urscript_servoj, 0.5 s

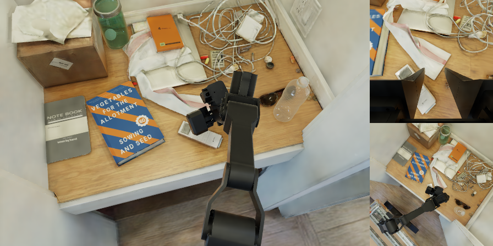R joints -22 124 92 -29 -21 -33, 501 -136 65, 55 16 -82, 28 -96 0, 41. Camera 148 7 775, 42 -7 -91, -17 -99 0
servoj([-0.3818, 2.1646, 1.6002, -0.5081, -0.3598, -0.5721])
rq_move(132)

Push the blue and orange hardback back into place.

servoj([-0.0501, 2.1172, 1.4961, -0.3473, -0.2233, -0.2957])
rq_move(164)
